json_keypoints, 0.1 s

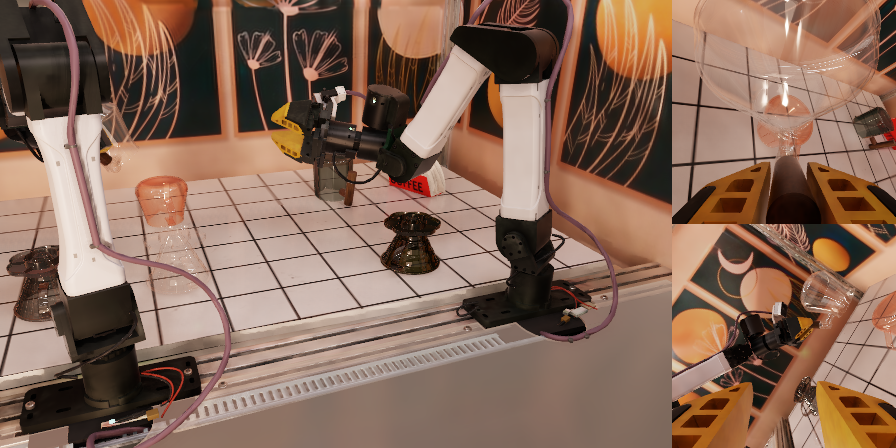R 326 1 232, 42 89 16, 54 -10 -84, 41. L 442 300 188, 75 -46 -47, -17 -83 53, 21. Camera -615 256 467, 86 -33 -39, -36 -93 1
{"right": {"points": [275.9, -106.7, 212.7, 309.5, 3.6, 257.8, 342.4, -2.4, 206.5]}, "left": {"points": [351.2, 354.2, 244.4, 438.4, 282.5, 198.8, 445.3, 316.6, 176.8]}}

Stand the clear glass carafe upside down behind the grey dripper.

{"right": {"points": [269.5, -119.1, 208.9, 301.3, -7.9, 253.4, 334.2, -13.7, 201.3]}, "left": {"points": [366.8, 390.7, 218.4, 460.0, 348.5, 155.0, 463.7, 367.7, 150.8]}}
